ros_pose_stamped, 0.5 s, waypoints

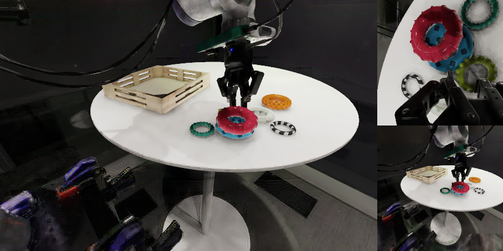R 569 -62 35, -31 -33 -89, -1 94 -34, 31. Camera 163 -321 262, 56 65 -52, 75 -67 -2
pose: {position: {x: 0.5695, y: -0.0620, z: 0.0353}, orientation: {x: -0.021, y: -0.973, z: 0.172, w: 0.155}}
gripper: {position: 0.0306}

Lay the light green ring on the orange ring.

pose: {position: {x: 0.5677, y: -0.0631, z: 0.0331}, orientation: {x: -0.023, y: -0.975, z: 0.167, w: 0.143}}
gripper: {position: 0.0001}
